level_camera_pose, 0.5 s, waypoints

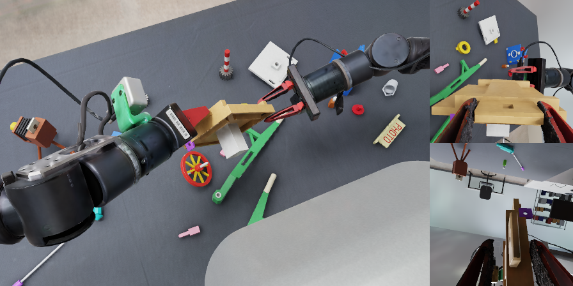R 102 506 298, -89 31 -33, 39 17 -90, 28. L -34 410 217, 49 55 67, 65 -75 14, 50. Camera 783, 0 91 41, 100 0 0
R526627325411531467539517410028 L491603304549555567565425514050

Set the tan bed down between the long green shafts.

R521629323411532468539516409028 L491602305549555568565425514009
